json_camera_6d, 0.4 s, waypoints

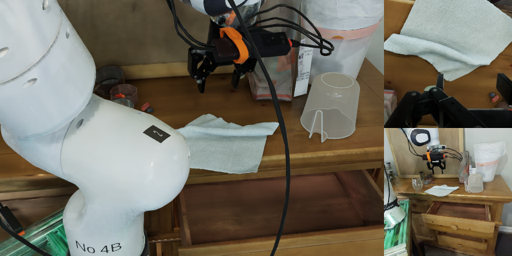R 54 -87 886, -11 68 73, -95 13 -27, 70. Camera 604, 0 -81 -58
{"arm": {"position": [0.054, -0.087, 0.886], "rotation": [0.281, 0.723, -0.631, -0.953, 0.134, -0.272], "gripper": 0.070}}

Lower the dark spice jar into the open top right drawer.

{"arm": {"position": [-0.101, -0.168, 0.951], "rotation": [0.233, 0.779, -0.583, -0.970, 0.144, -0.195], "gripper": 0.070}}
